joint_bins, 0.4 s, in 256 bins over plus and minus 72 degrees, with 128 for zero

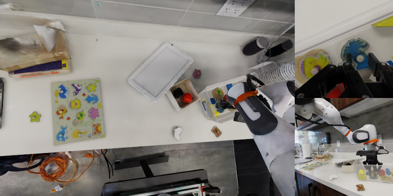R joints -2 31 -35 -110 19 132 -38, 508 -345 29, -8 -2 -100, 15 99 -3, 31. Camera 454 200 700, 16 -17 -97, -4 -99 17

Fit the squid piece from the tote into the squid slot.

128 128 128 128 128 128 128 0
